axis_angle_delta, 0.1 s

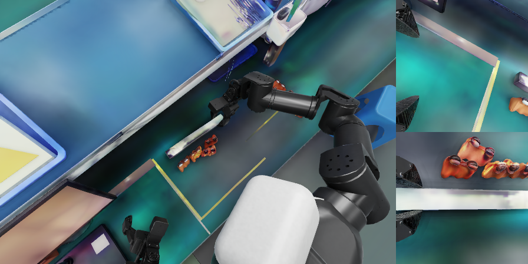R 421 -254 19, 3 38 -92, 100 -7 0, 38. L 294 261 92, 56 -12 -82, -75 -48 -44, 92. Camera 214 40 1007, 22 -19 -96, -65 -76 0

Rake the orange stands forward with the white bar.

right position: 0.0 0.0 0.0; gripper: 5.6
left position: 0.0 0.0 0.0; rotation: 0.23 0.68 0.70 0.1; gripper: 9.2
